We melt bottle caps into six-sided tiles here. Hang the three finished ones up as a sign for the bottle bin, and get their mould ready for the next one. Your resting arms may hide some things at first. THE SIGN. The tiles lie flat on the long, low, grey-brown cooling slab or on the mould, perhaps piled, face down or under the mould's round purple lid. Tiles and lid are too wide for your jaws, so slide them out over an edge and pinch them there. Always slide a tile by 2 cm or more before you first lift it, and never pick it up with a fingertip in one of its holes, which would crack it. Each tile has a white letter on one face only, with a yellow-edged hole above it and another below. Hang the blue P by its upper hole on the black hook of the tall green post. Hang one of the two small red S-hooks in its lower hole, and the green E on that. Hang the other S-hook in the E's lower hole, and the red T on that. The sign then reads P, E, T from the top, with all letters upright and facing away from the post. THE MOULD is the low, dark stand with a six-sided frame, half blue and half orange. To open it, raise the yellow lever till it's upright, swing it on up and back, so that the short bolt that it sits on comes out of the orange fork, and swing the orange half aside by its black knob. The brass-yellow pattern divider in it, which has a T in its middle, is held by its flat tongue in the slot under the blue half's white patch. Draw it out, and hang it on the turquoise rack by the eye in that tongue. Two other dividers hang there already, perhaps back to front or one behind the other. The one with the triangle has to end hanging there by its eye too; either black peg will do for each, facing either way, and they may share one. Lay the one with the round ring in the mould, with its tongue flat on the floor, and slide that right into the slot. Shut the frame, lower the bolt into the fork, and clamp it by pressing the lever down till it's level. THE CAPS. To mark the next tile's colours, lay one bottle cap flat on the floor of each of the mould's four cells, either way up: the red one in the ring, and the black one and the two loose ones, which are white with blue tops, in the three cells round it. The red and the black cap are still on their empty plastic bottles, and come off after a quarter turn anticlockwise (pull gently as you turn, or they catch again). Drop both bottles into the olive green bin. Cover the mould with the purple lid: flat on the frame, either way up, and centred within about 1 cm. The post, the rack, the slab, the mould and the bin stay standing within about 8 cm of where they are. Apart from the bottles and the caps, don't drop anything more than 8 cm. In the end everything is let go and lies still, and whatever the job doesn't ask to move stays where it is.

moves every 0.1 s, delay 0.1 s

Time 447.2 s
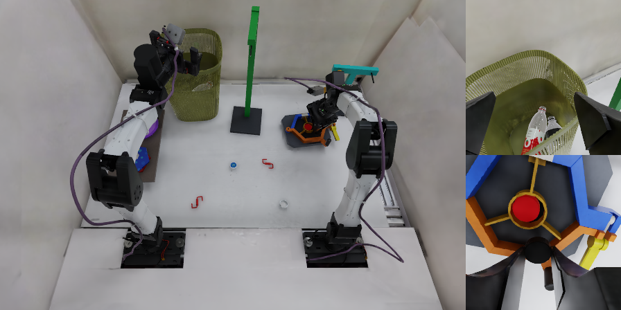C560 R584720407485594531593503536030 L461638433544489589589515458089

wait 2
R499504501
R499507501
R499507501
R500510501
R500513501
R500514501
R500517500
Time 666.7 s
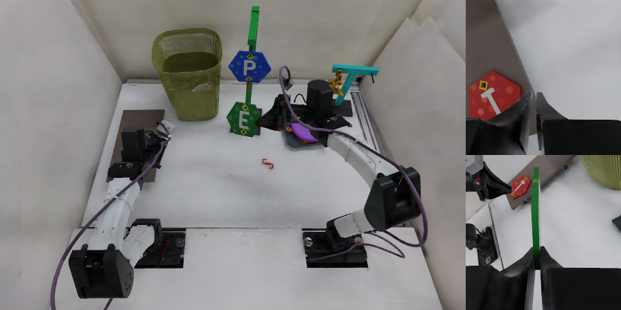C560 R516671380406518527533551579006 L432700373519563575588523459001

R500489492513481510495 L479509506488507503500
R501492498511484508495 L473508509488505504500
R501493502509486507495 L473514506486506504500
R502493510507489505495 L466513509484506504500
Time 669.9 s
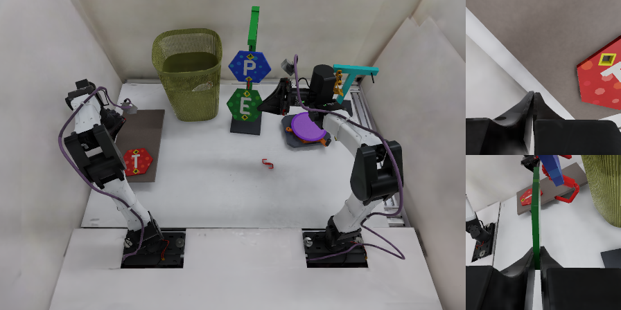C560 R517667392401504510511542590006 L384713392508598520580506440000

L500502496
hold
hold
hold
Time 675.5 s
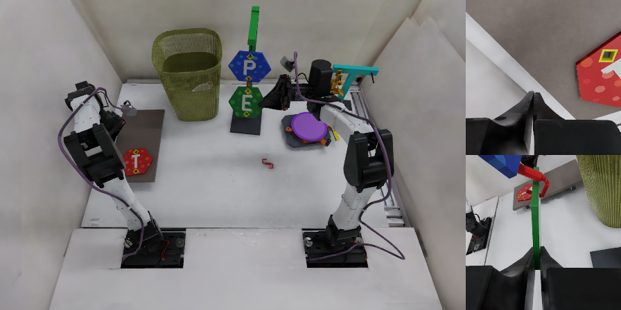C560 R519672400400504505506540591006 L384713391509598518579504439000

R501501507516500499495
R500501508518500499495
R500500508518500499495
R500500508517500499495
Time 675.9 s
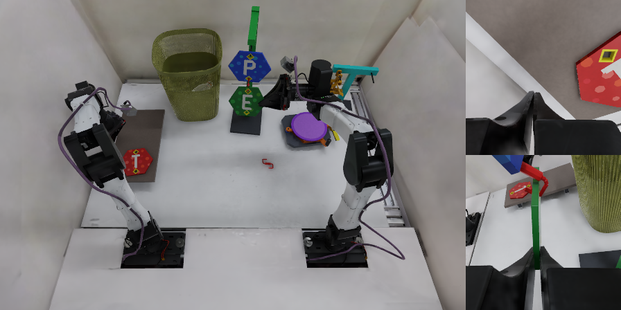C560 R519673402400505505506527596006 L384713391509598518579504439000

R501500508517500499495
R501500507517501499495
R501500505516501499495
R500501504516501499495
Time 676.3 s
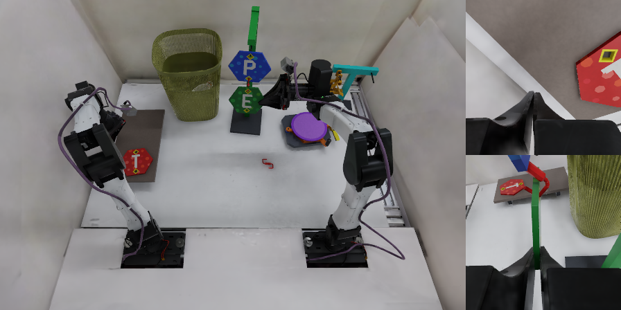C560 R519673403400505504505514599006 L384713391509598518579504439000

R500501503512501499495
R500501502508501500495
R500501500505502500495
R500501500503502500495
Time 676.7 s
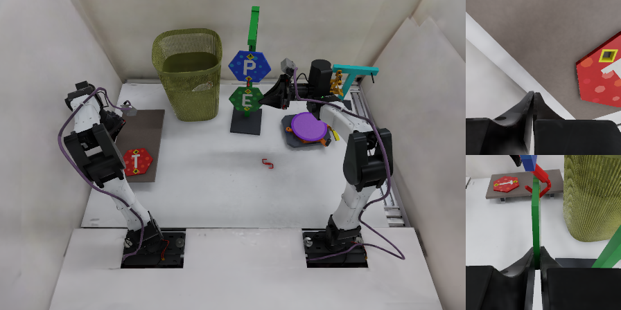C560 R519673404400505504505505600006 L384713391509598518579504439000

hold
R500502499
hold
hold
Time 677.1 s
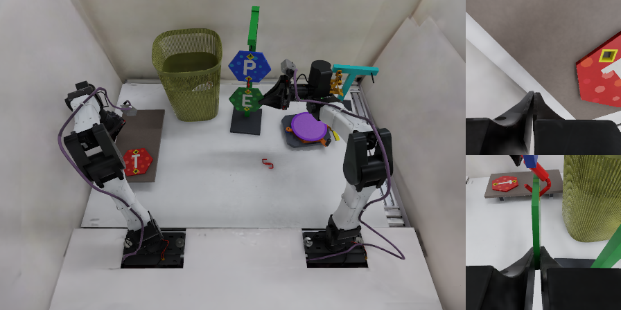C560 R519674404400505505505504600006 L384713391509598518579504439000

R500497499
R500497498
R501497498
R500497499
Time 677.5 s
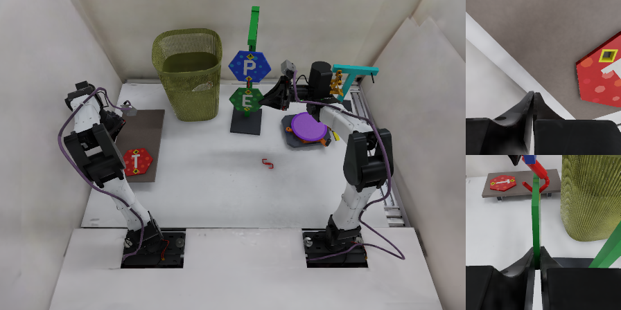C560 R520674405400505506506503600006 L384713391509598518579504439000

R500497499
R500498499
R500498499
R500498499500499500517
R500499499500499500517
R500499500500499500515
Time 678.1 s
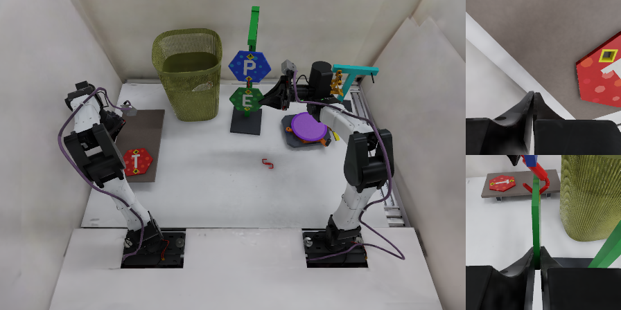C560 R520673404400505506507503600013 L384713391509598518579504439000

hold
hold
hold
hold
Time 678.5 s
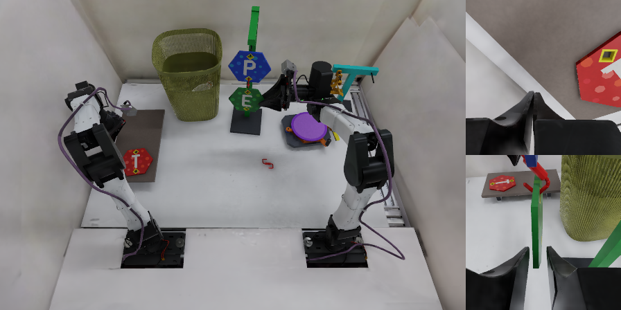C560 R520673404400505506507503600022 L384713391509598518579504439000

hold
hold
R508501499
R516502498
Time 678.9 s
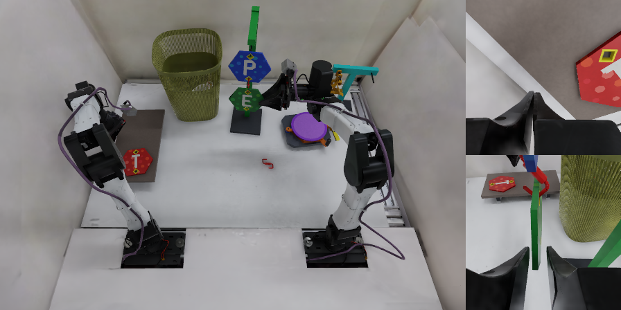C560 R520673404400505506506502600022 L384713391509598518579504439000

R524501497
R530500497
R529499494499501499500
R527498492500502499500
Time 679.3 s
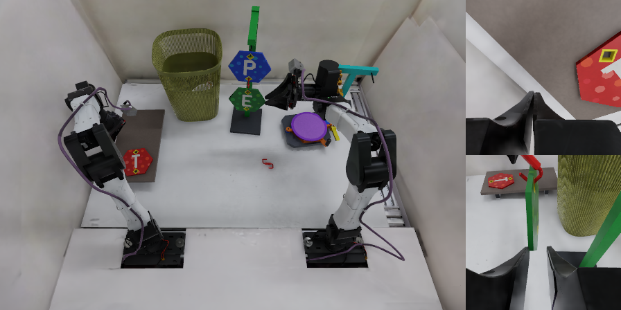C560 R526673405400505508508503600022 L384713391509598518579504439000

R517503489500501495500
R508510487499500492500
R502518485498499488500
R501523485497499487500
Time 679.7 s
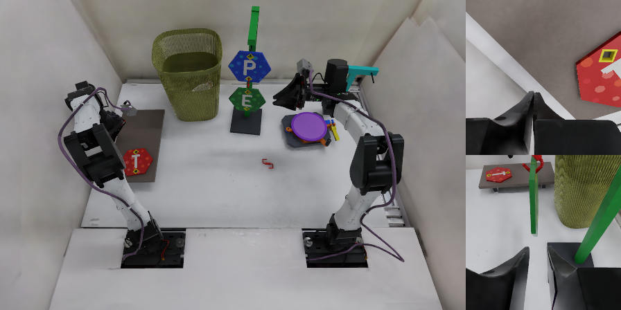C560 R532672404401510509509500600022 L384713391509598518579504439000

R501533482496500481500
R499542479494500477500
R497548476494499472500
R498553475493499470500
